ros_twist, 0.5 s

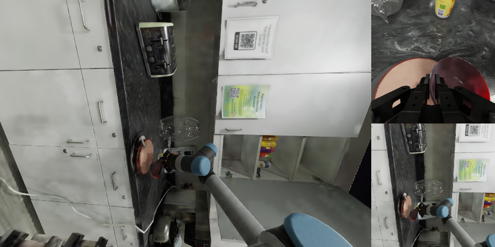R 483 -164 135, 33 -55 -77, -78 -61 11, 8. Camera 184 462 326, 69 -72 -9, 7 -5 100

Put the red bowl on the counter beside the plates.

twist: {linear: {x: -0.006, y: -0.030, z: -0.001}, angular: {x: 0.00, y: 0.00, z: 0.00}}
gripper: {position: 0.000}
